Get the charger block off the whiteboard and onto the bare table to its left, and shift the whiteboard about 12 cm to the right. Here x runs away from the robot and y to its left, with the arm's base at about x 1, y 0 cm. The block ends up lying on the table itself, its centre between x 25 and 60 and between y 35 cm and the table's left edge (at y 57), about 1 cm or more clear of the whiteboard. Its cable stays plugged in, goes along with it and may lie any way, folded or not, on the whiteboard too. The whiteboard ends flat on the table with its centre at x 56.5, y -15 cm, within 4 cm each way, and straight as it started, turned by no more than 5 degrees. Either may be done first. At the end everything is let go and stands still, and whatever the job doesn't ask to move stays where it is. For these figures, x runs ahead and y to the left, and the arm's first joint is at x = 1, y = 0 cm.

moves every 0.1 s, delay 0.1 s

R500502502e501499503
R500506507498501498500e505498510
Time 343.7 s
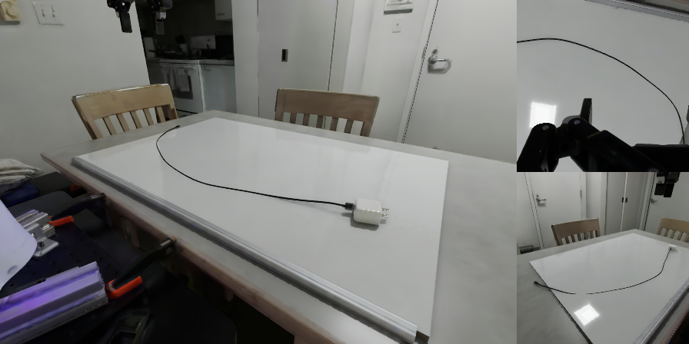C526 R438494403496600501410495543088e398396295

R498514516497503497500e511496521
R496523527495504494500e517495536
R492533539494505492500e523495552
R487543550493506491500e527497566
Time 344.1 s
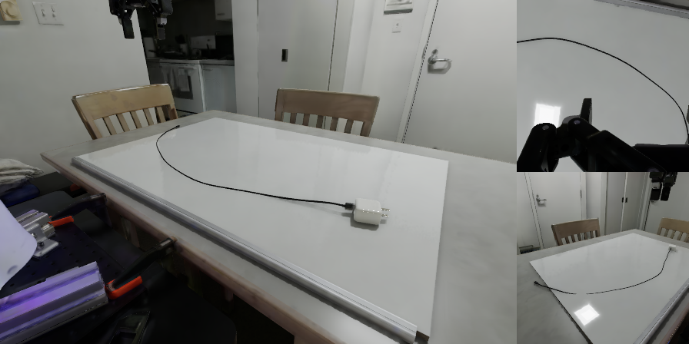C526 R437498406498600499410499544088e400396299

R480553558493507491500e530501579
R472563563494507491500e530508588
R463572565495506492500e527516594
R453579564497506493500e523524597
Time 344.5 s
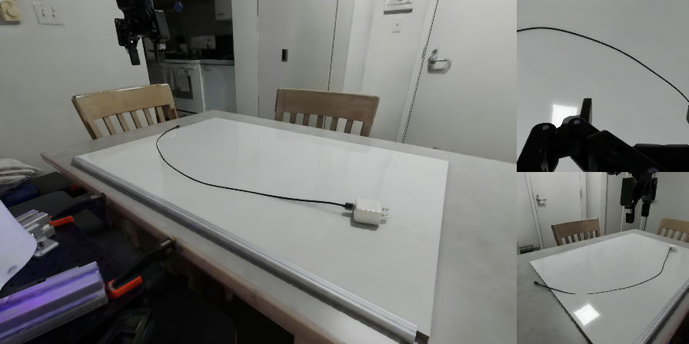C526 R431512420508599493413510549088e407396318

R444584560498506494500e518532596
R436586553500506496500e512539592
R432586545500505498500e507544585
R431582537501505500500e503547576
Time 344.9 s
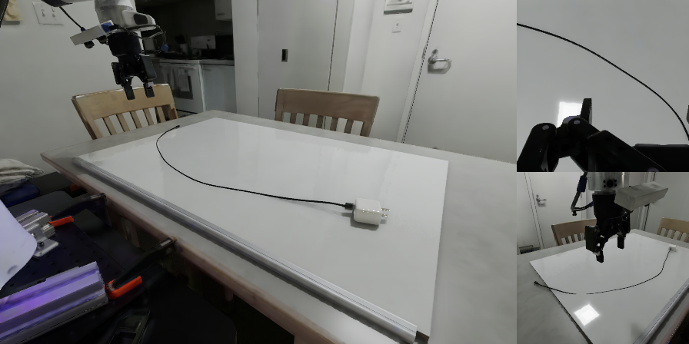C526 R413536435513599491416516552088e411403342

R435575529501505501500e500547566
R443564521501505501500e498543554
R454551516501504501500e497536541
R469534512501503501500e498526527
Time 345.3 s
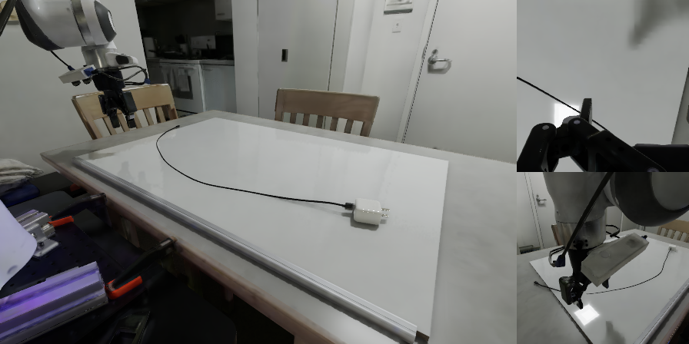C526 R394558441512599491418515555088e411415361

R484518510501503500500e499515515
R494506508
R499500507
R500498504
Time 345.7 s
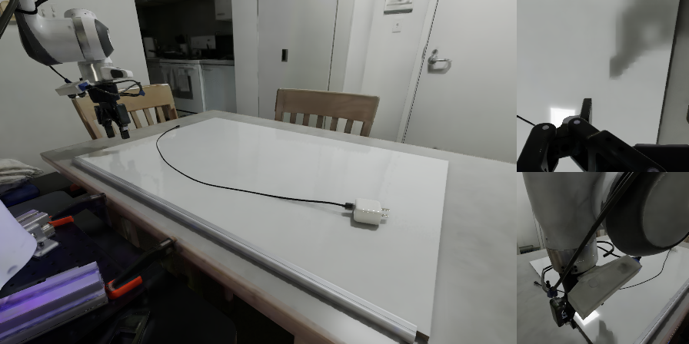C526 R388565443511599491418514556088e411420367

R500499502
hold
hold
hold
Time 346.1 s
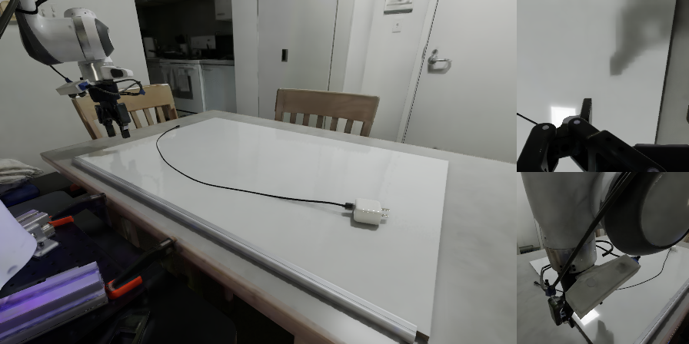C526 R388565443511599492419514557088e411420367

hold
hold
hold
hold
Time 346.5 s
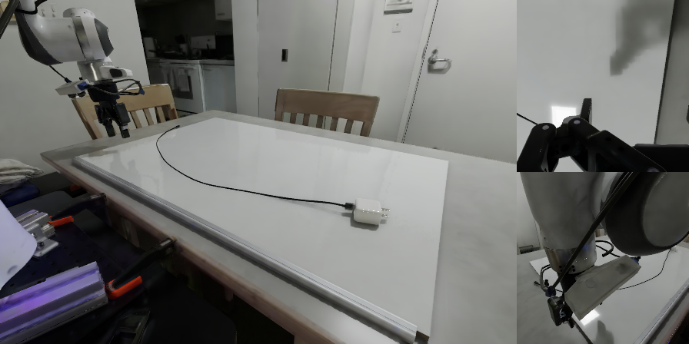C526 R388565444511599492419514557088e411421367

R501506499
R503513498
R503517498
R504519499
R504517501
R504515502
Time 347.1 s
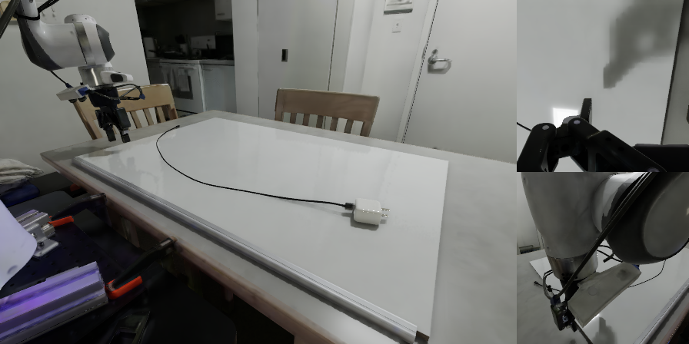C526 R388569442512599490419515557088e411422368

R504512502
R503509503
R505507501
R507505499
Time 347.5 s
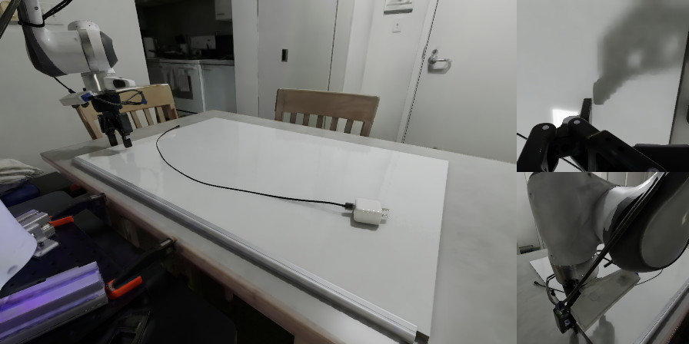C526 R389572442512599490419515557088e412424370

R509503497
R510502495
R511501493
R512500491
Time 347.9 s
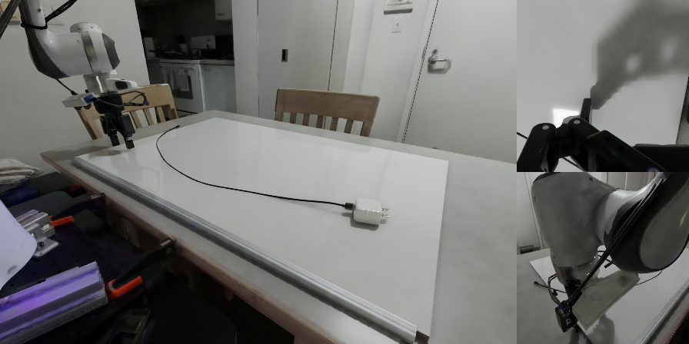C526 R390573442512599490419515557088e412425370

R513499490
R516499488
R518499486
R519498485
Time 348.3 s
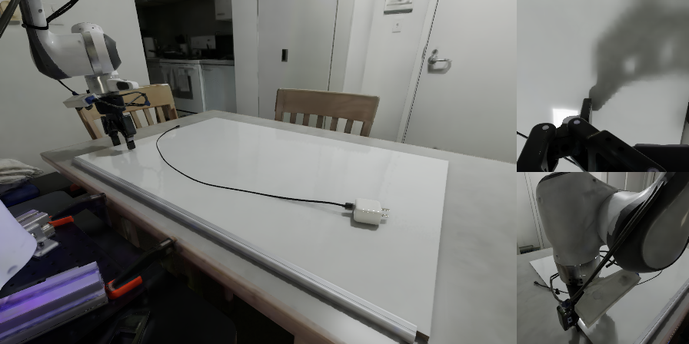C526 R392573441512599491420515558088e412424370

R519498484
R520497482
R524496479
R528496477
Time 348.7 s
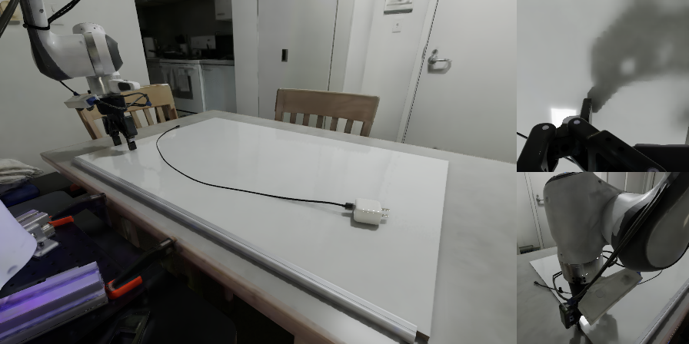C526 R392574441510599493420513558088e413424370

R533495473
R538495470498498498500
R542494467498498498500
R545494465498498498500
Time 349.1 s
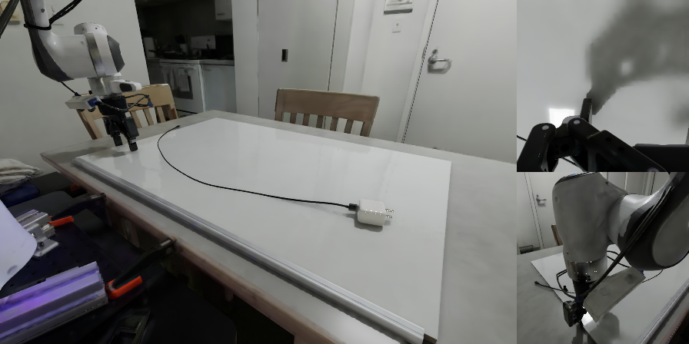C526 R394574440509599494420511558088e414423369

R547494464498498497500
R547494463498498497500
R547494463497498497500
R546494463497498498500
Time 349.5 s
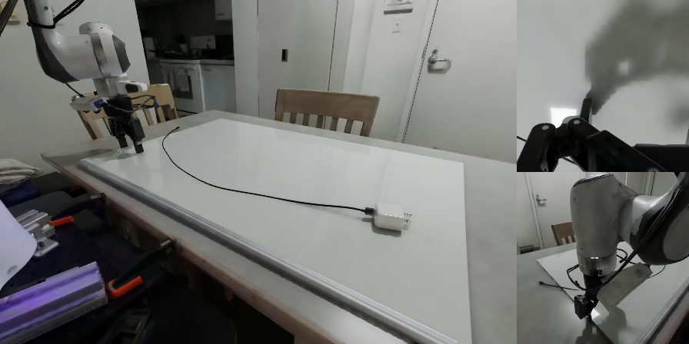C526 R401574435509599494420511558088e417421366

R546494463498498498500
R546494463498498498500
R546494463498499498500
R546494462497499498500
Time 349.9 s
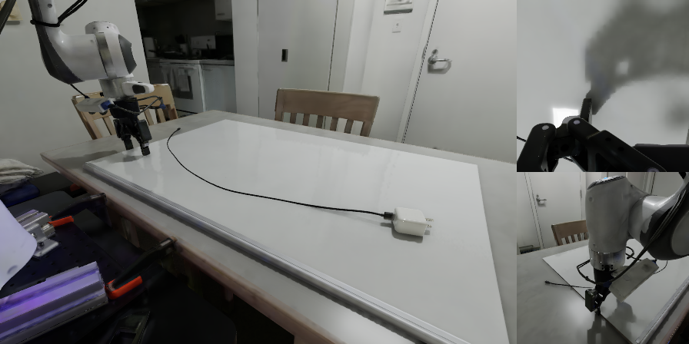C526 R407574431509599494420511558088e419419364

R545494463497498498500
R545494463498498498500
R542494465498498498500
R539494466498498498500
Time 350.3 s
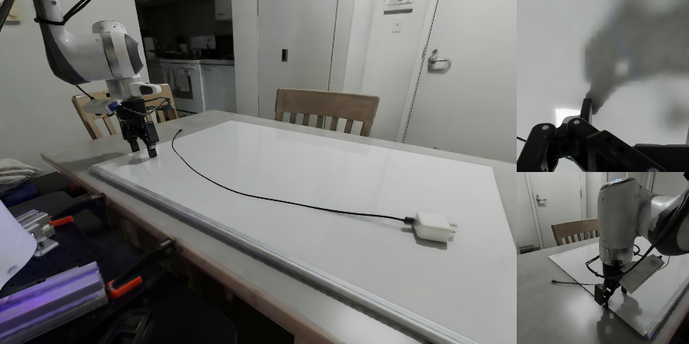C526 R414574426509599494420511558088e421417362

R531494472498499498500
R523494478498499498500
R510493487498498498500
R500491495498498498500
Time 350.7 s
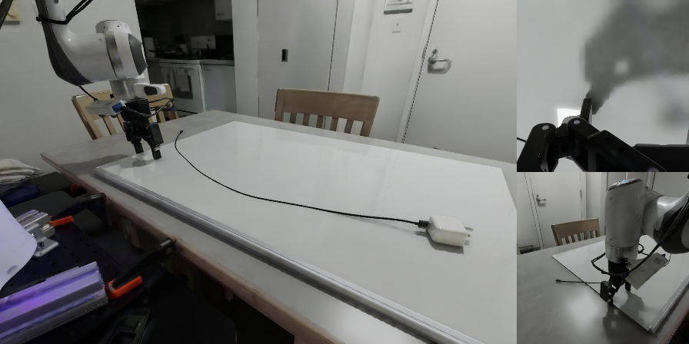C526 R418574424509599494420511558088e422416360

R495480499498498498500
R491470502498498498500
R493451502
R497436499
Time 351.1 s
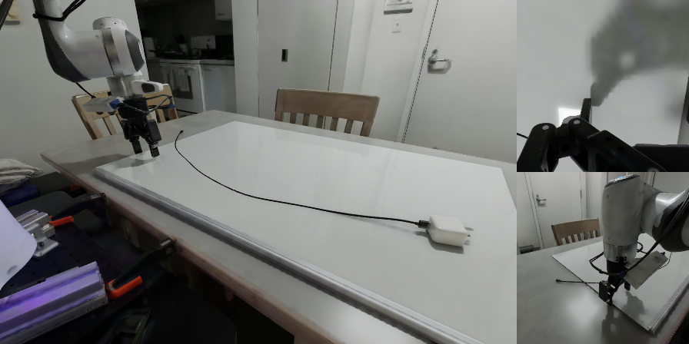C526 R416571425511599493419513558088e421414359

R506430492
R514431486
R514451482
R511470481
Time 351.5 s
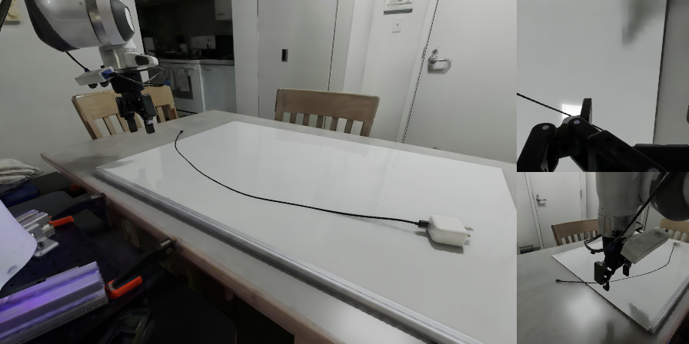C526 R416554427512599493420514558088e418407350

R505486482
R502494484
R501496487
R501495490
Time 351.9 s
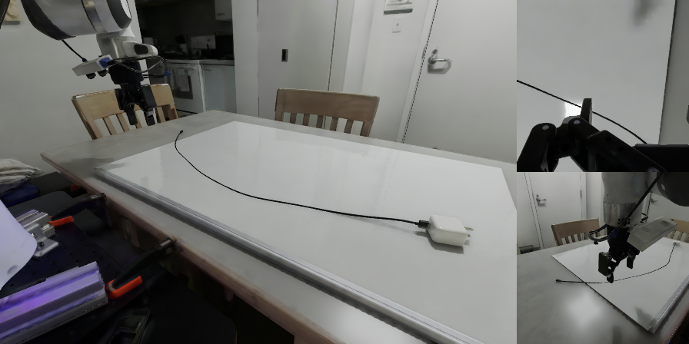C526 R417550425512599492420515558088e416404344

R502494492
R502494495
R501496497
R500498499
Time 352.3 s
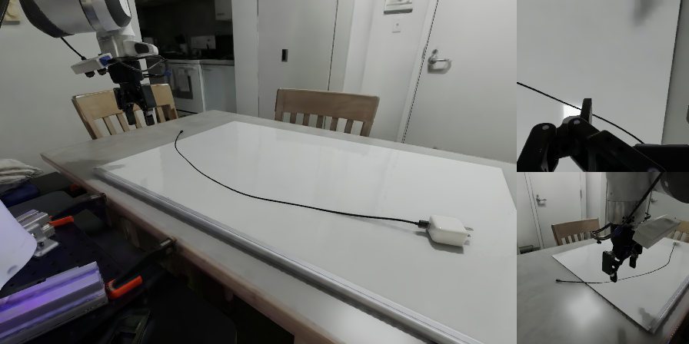C526 R418549422511599492419514557088e416403343

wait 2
R499501502
R499501502
R499501502
R500501502
R500501502
R500501502
R500501502
R507501504500502501500e504502504
R530501511500508502500e513505507
R566501519501516503500e526509511
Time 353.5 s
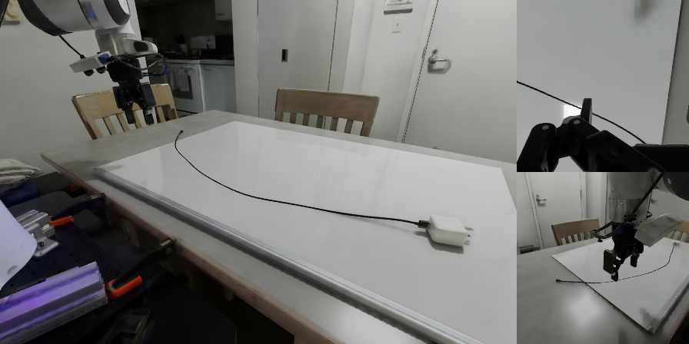C526 R418548422511599492420514558088e416403342

R611503522501524504500e543516515
R656507516502532505500e560523516
R623510509501524504500e550521515
R645514493501528505500e560526511
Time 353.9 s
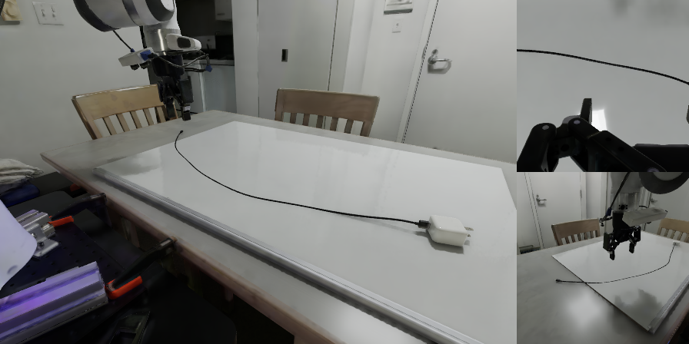C526 R450546426507600493435509576088e426405342

R665517470502533505500e568531504
R628513474501526504500e553526502
R657515444502530503500e563531492
R603514460501521503500e544524495
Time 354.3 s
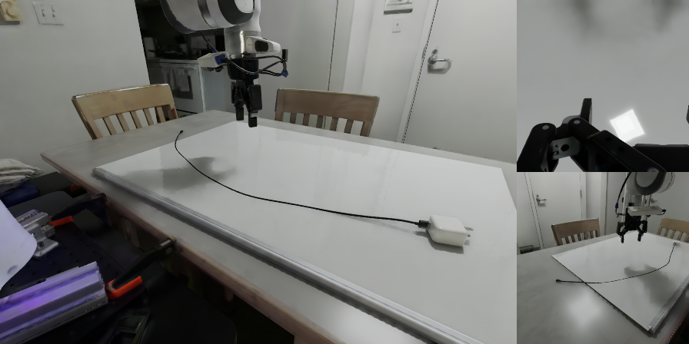C526 R495548417501600495461505592088e442411341

R628516428502527502500e554530485
R589514448501519502500e539524490
R616516410501525501500e548530477
R581514433500517501500e536524484
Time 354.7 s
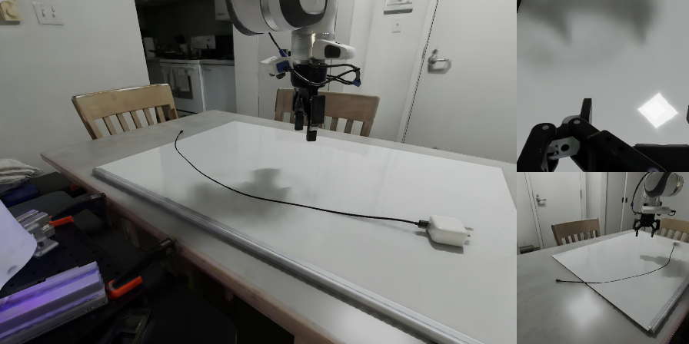C526 R530550397499600498486502599088e455417336

R599516398500522500500e543530473
R568514428500516501500e531524481
R577515400500519500500e535528472
R575516386500521500500e535530467
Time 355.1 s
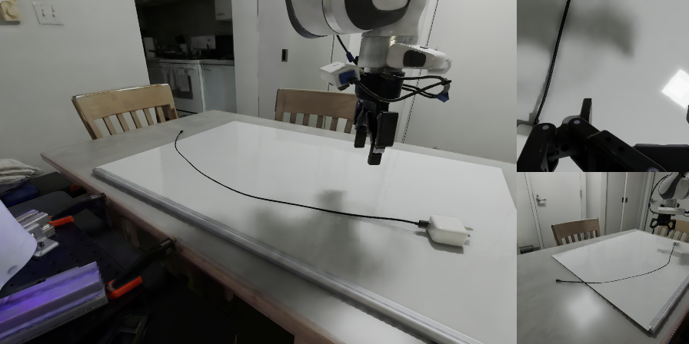C526 R556552369500600500507500600088e465422327

R555514412500515500500e527525476
R546515416500513500500e524525476
R530513444499509501500e518520485
R518511470499506501500e512516494
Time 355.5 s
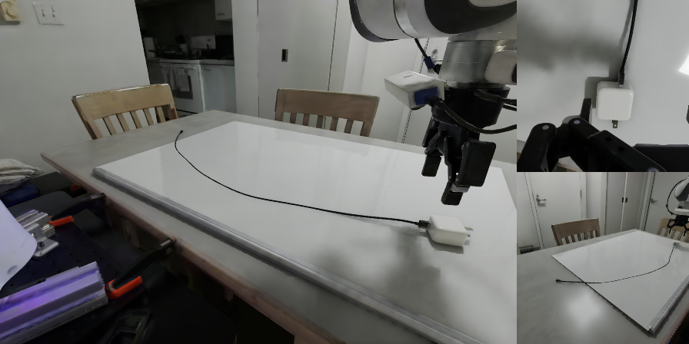C526 R573554338501600501524499597088e472427318

R510509488499503501500
R505508499
R502507501
R501507500
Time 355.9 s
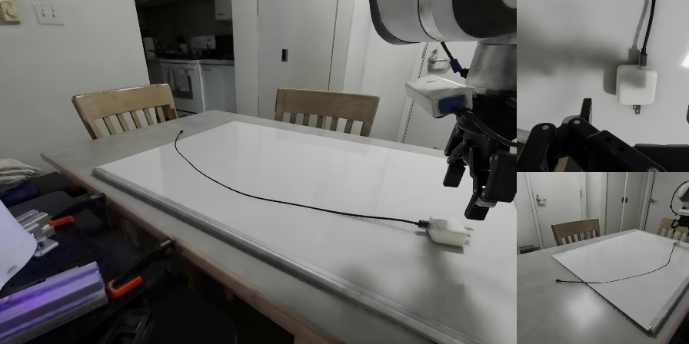C526 R576555333501600502528498596088e474429316

R500507500
R501506499
R501505498
R501503498
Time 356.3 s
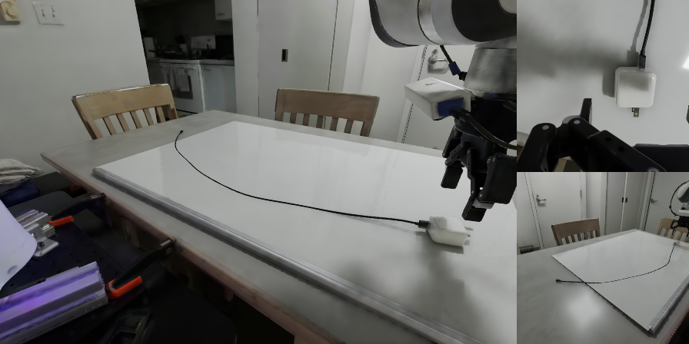C526 R576556334500600501528499596088e474430316

R501500498
hold
hold
hold
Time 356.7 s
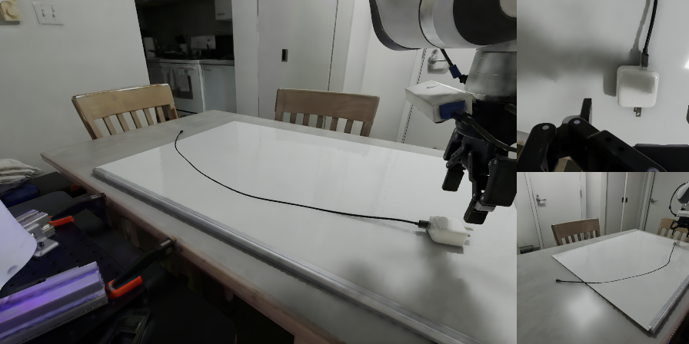C526 R577556333500600500528500596088e475431317

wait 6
R499514502500500500489
R500529504500500500489
R501544505500500500491
R504541505
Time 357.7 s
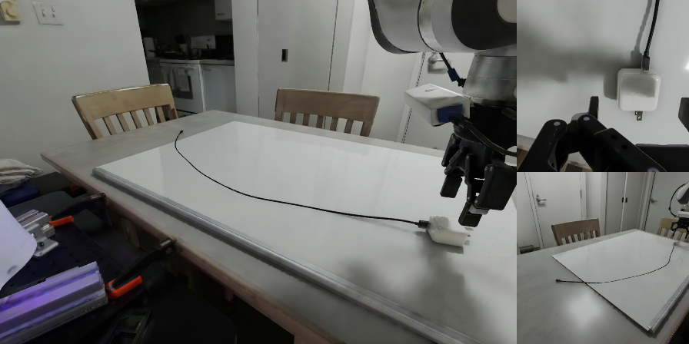C526 R576559333499600500528500596076e476432317

R508534505
R510525504
R511514503500500497460
R510508502500500497460
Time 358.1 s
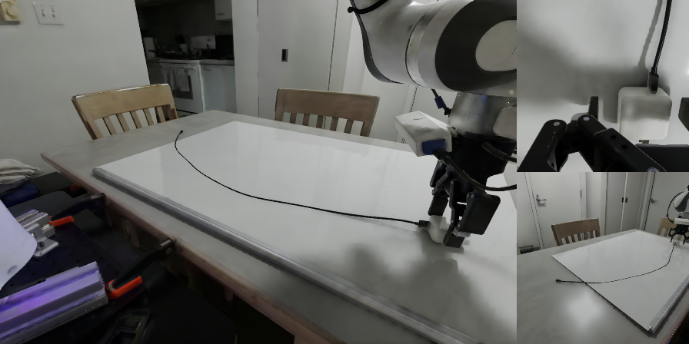C526 R575569334497600500528501596075e478437318

R510504502500500497460
R509503501500500497460
R508503501500500497460
R507504500500500498460
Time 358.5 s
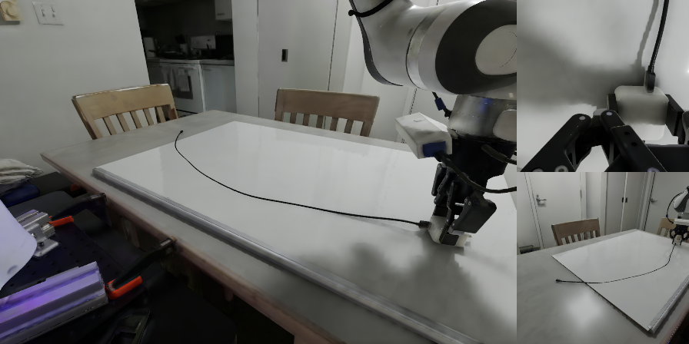C526 R576569335498600500528501596046e479438318

R506504500500500498460
R505504500500500498460
R504504500
R502504500
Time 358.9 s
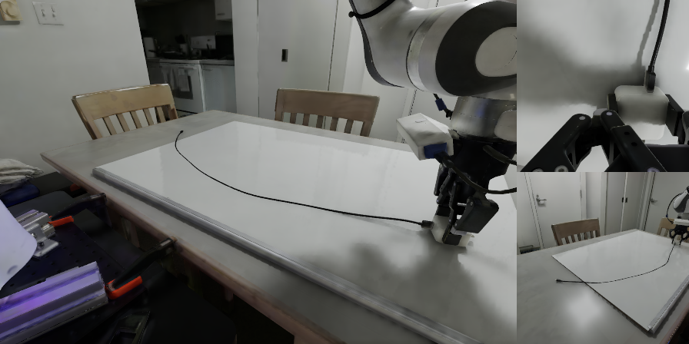C526 R577569335500600500528500596046e479439318

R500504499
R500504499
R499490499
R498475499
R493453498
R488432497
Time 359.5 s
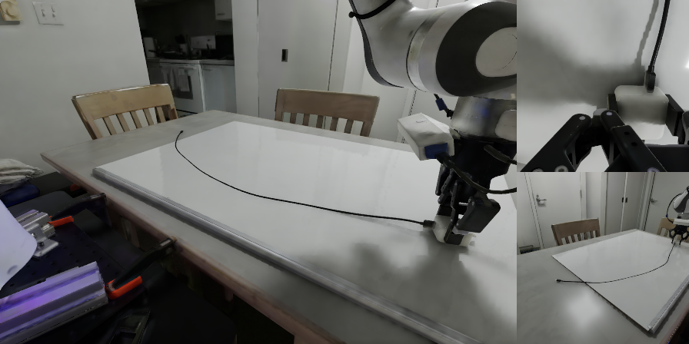C526 R578569335501600500528499596046e479438318

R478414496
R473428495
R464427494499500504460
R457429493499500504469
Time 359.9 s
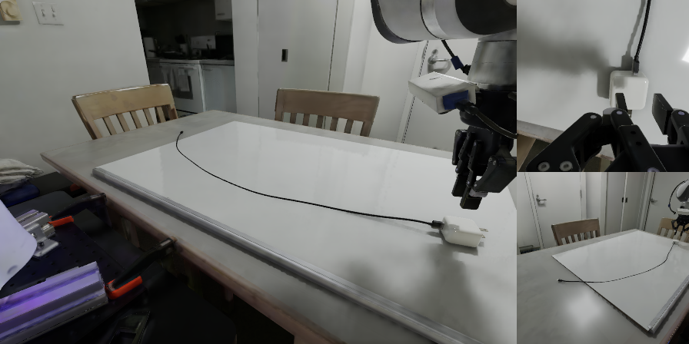C526 R579551335503600501528498596028e473429317

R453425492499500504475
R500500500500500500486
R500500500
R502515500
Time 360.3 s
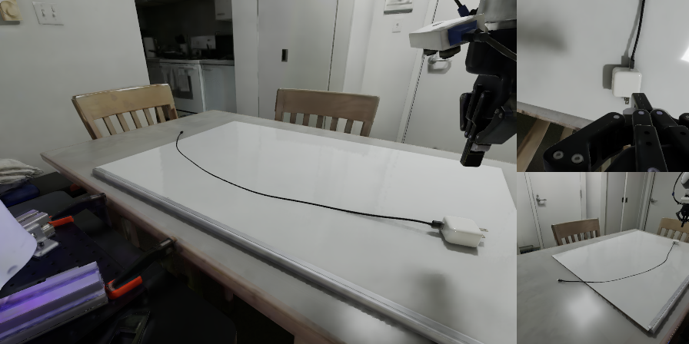C526 R576538334504600501528498596000e467421316

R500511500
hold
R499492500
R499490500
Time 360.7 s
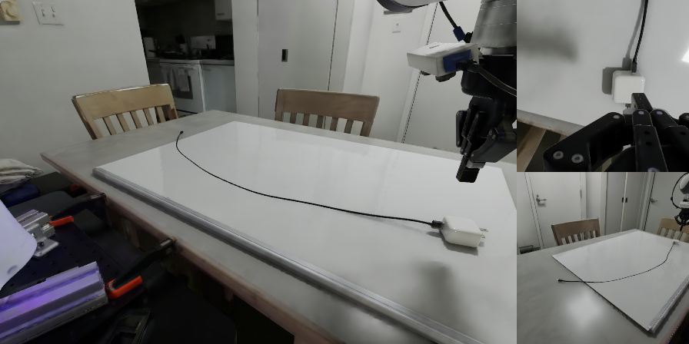C526 R577543335504600501528498596000e469424317

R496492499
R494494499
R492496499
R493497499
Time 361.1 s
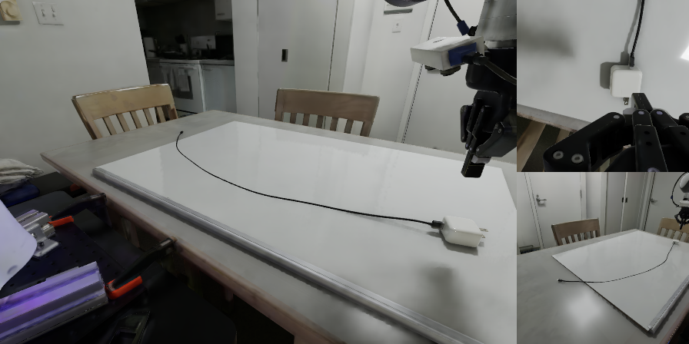C526 R578541335504600501528498596000e469423317

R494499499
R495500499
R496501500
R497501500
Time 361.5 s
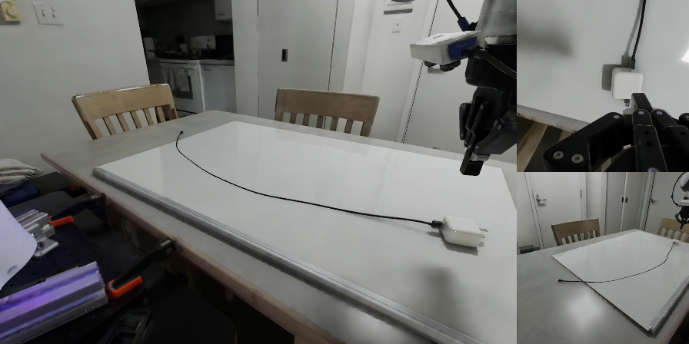C526 R577541335503600500528499596000e468423317

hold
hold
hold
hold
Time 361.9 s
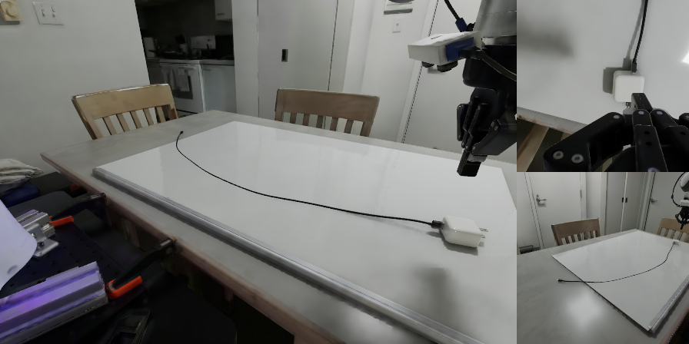C526 R576541334503600500528499596000e468422316

hold
R505510500500501500540
R508519500500502501540
R511527499500503501540
R515535499500504501540
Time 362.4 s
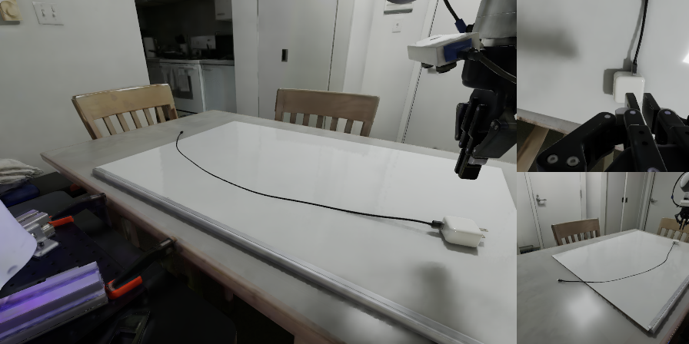C526 R575542334502600500529499596017e469423317

R519538500500504501540
R523539500500504500540
R524539501500504500538
R525539500500504499528
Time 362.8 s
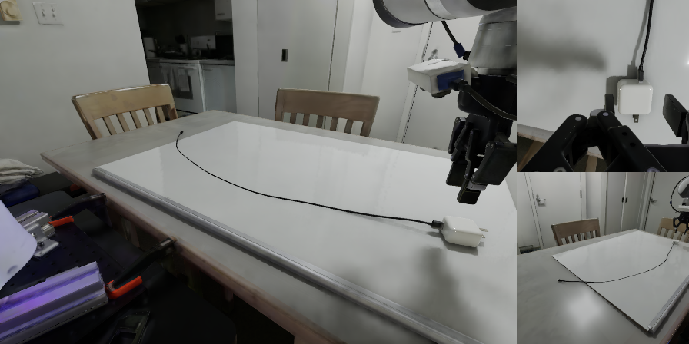C526 R576550334499600500533500595056e472428317

R524539500500503499518
R523540500500501499509
R520540500
R518539500
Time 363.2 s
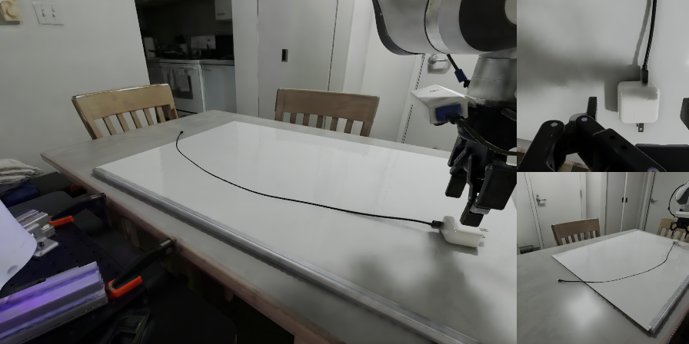C526 R578560334498600500535501594079e477435317

R516534500
R514529500
R514521500500500498460
R513514500500500498460
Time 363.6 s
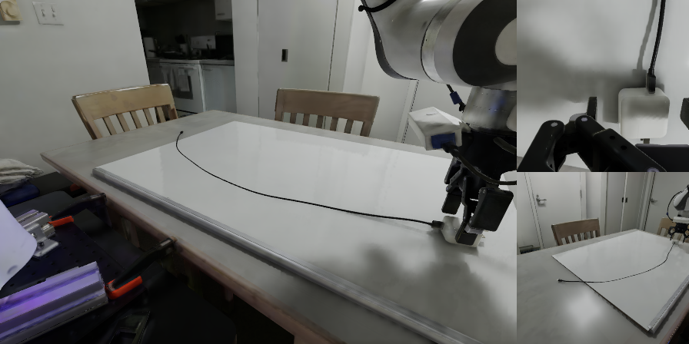C526 R579567334498600500535501594078e480440318

R513510500500500498460
R512508500500500498460
R511508500500500498460
R510508500500500498460
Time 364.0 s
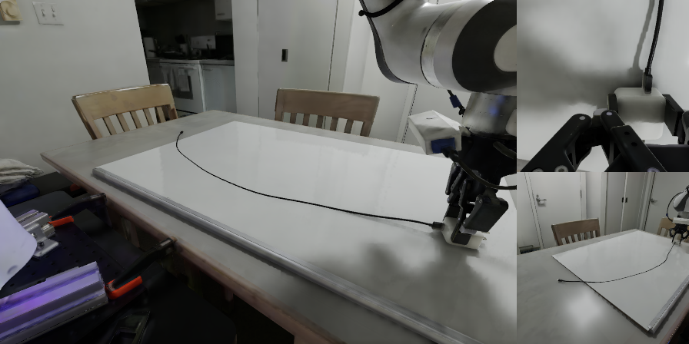C526 R580568334499600500535500594045e480441318

R509508499500500499460
R507508500500500499460
R505508500
R503508500
